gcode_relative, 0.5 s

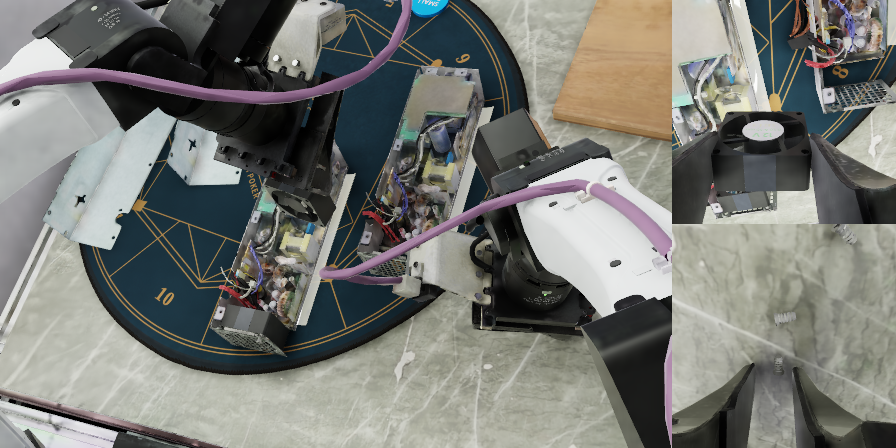R 258 -152 16, -3 26 -97, 100 9 0, 21. L 338 81 150, 36 -11 -93, -30 -95 0, 54. Camera 5 -206 701, 42 36 -83, 19 -93 -31

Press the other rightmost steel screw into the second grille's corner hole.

T1 G91 G1 X2.7 Y-1.7 Z12.9 A0.0 B0.0 C0.0 S20.4
T2 G91 G1 X-0.2 Y0.3 Z-1.9 A0.4 B0.3 C0.1 S42.0
